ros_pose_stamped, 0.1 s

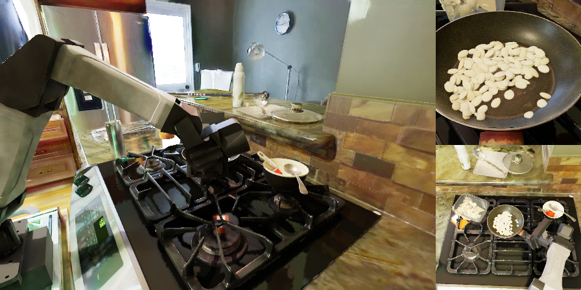R 460 -93 94, 56 71 -43, 79 -61 3, 52. Camera 173 -548 381, 53 77 -36, 82 -57 -1
pose: {position: {x: 0.4597, y: -0.0932, z: 0.0938}, orientation: {x: -0.756, y: -0.380, z: -0.484, w: 0.226}}
gripper: {position: 0.0521}

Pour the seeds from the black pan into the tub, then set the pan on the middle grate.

pose: {position: {x: 0.4605, y: -0.0876, z: 0.0859}, orientation: {x: -0.756, y: -0.378, z: -0.480, w: 0.234}}
gripper: {position: 0.0537}
